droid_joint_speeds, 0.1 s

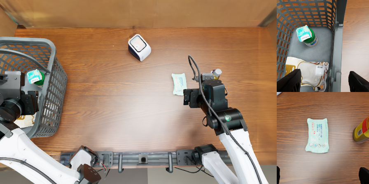R joints 10 54 50 -48 6 8, 267 -218 202, 63 0 -78, 0 -100 0, 92. L joints 51 67 89 -76 25 42, 220 399 348, 67 15 -73, 6 -99 -15, 54. Camera 29 34 896, 33 -1 -95, -2 -100 0

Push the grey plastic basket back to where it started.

[0.00, 0.00, 0.00, 0.00, 0.00, 0.00, 0.05, 0.19, 0.04, -0.17, -0.06, 0.22, 0.17, 0.44]
